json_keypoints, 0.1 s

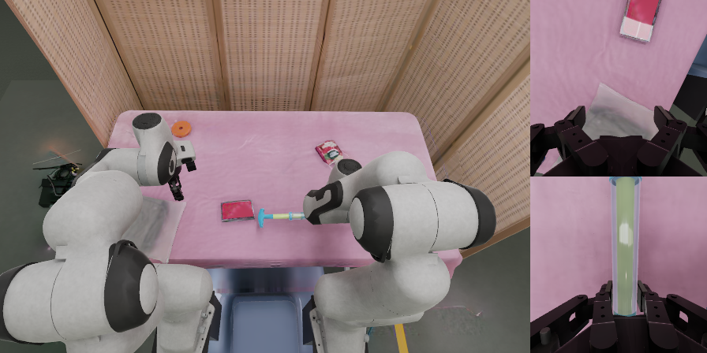R 338 -228 60, -1 0 -100, -100 -6 1, 26. L 346 299 210, -2 -1 -100, -92 -38 2, 85. Camera -147 2 1131, 51 1 -86, 4 -100 2
{"right": {"points": [338.6, -227.7, 179.9, 360.8, -226.4, 59.7, 314.6, -229.3, 60.1]}, "left": {"points": [348.1, 299.9, 329.5, 297.8, 278.5, 210.5, 394.5, 318.8, 208.6]}}

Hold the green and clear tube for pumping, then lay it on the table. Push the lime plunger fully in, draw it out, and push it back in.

{"right": {"points": [318.6, -241.8, 177.7, 328.5, -240.4, 57.7, 308.3, -241.7, 57.7]}, "left": {"points": [322.9, 333.2, 337.0, 275.1, 310.8, 217.1, 369.9, 355.7, 216.8]}}
